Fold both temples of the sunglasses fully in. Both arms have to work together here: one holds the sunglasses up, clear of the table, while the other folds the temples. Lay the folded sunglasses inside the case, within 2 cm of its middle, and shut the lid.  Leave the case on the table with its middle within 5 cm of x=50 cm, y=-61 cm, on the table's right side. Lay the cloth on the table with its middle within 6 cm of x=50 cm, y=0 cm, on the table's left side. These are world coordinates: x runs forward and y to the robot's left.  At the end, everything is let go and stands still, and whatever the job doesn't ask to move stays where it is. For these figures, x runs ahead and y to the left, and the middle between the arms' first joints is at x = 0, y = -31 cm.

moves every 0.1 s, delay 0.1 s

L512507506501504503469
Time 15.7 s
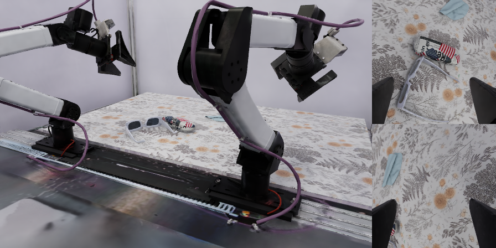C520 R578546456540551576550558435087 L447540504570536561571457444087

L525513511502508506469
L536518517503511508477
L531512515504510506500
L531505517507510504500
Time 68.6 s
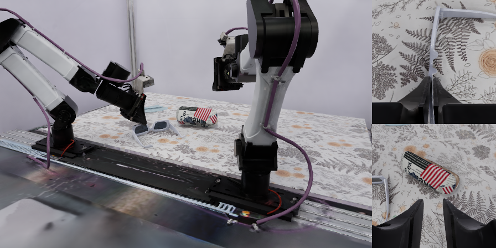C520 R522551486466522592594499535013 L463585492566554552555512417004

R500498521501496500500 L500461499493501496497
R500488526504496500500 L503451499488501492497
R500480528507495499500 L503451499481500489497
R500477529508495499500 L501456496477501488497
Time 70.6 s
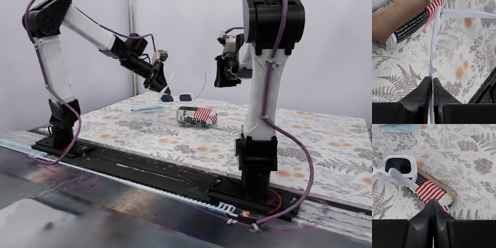C520 R522550497460521589591499541000 L485564511586550505542433439004

R500502499 L514478509498505491497
R500503499 L513478509498505491497
R500504499 L513478509498504491497
R500504499 L512479509498504492497
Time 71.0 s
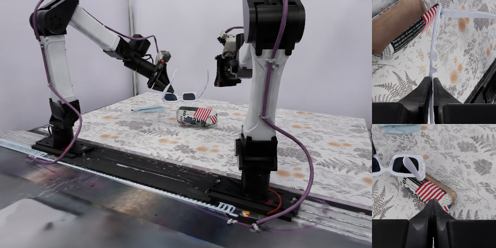C520 R522550497460521590591499541000 L487564513588548502540429441004

R500504499 L510480508499504492497
R500504499 L508479506500504493497
R500504499 L505480504501503493497
R500503499 L505480503502503494497
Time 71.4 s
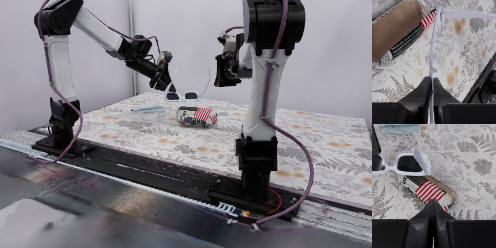C520 R522550497460521590591499541000 L489564514589546500538427443004

R500503499 L505481503502503494497
R500503499 L504481503502503494497
R500503499 L504483503502503494497
R500502499 L502488503501502496497
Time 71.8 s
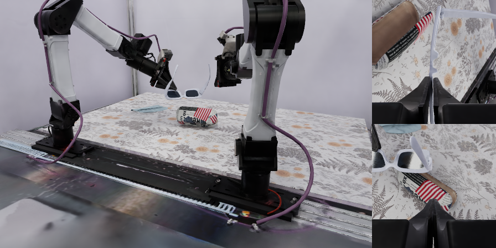C520 R522550497460521589591499541000 L490561515590544499535426442004

L501494501
L501498499
hold
hold
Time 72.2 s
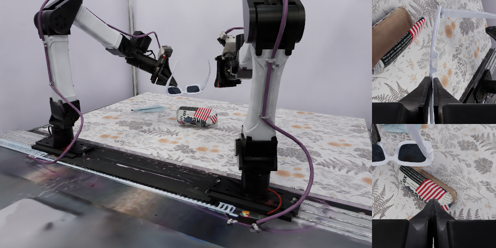C520 R522551497460521589591499541000 L491558515591541498532426441004

hold
hold
hold
L500502500
hold
L499502500
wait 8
R500499515
R500497530
R501496537
R498491547
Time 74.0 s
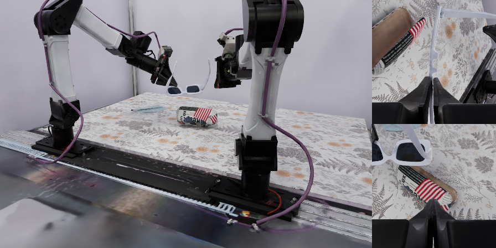C520 R522552500460523589591500541000 L491559515591541498532426441004

R495487548
R493485550503500499500
R489486539
R482488526
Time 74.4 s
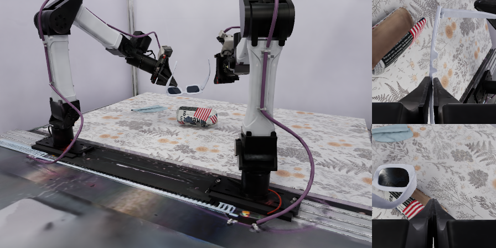C520 R522550513461522589592500540000 L491559515591541498532426441004

R472491509
R466493501
R463499498
R463502498
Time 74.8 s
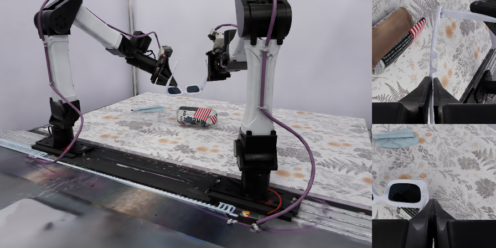C520 R516549515460523589591499541000 L491559515591541498532426441004

R469508500
R473514502
R481518505
R486523509
